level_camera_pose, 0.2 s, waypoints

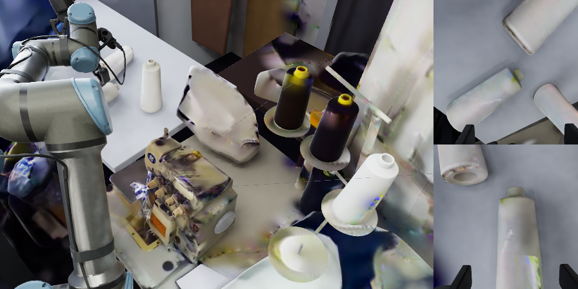R -396 851 1076, -10 96 28, 78 25 -57, 87. L -456 786 1215, 43 84 -34, 86 -27 42, 87. Camera 1014, 4 74 67, 100 -5 0
R401713519490596528578525443087 L386696554543584466586473542087

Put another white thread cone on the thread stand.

R401714519490596527578524443088 L386696554543584465586473543088
